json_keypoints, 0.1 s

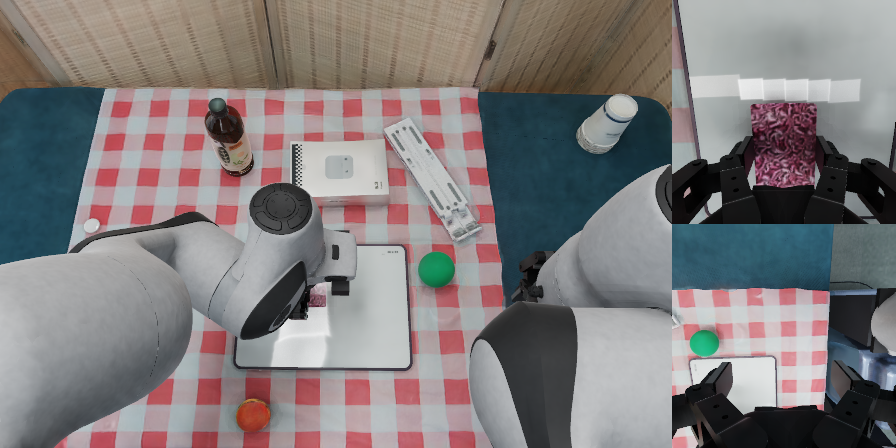R 324 -257 296, -4 -1 -100, -100 1 4, 85. L 449 19 51, 0 -1 -100, -100 1 0, 52. Camera 215 -38 879, 39 0 -92, 0 -100 0
{"right": {"points": [327.9, -255.6, 416.4, 376.0, -257.6, 294.6, 271.2, -256.1, 298.4]}, "left": {"points": [448.8, 20.5, 170.8, 412.4, 19.9, 50.9, 484.7, 19.1, 50.8]}}

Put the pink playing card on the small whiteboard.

{"left": {"points": [452.3, 15.4, 156.3, 436.0, 15.0, 36.3, 468.1, 14.7, 36.3]}}
